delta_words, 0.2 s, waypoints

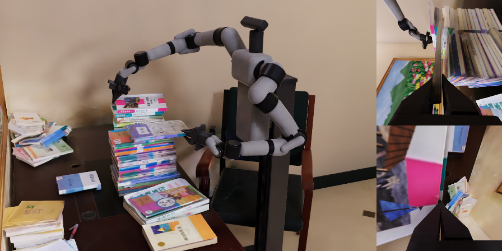R -363 637 2090, -36 93 -8, -87 -37 -34, 0. L -19 691 1801, -81 -3 59, -2 100 2, 13. Camera 967, 0 34 94, 100 0 0

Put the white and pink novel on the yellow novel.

R right 15 away 6 tipright 1 L left 6 up 8 near 29 ccw 1 close 13
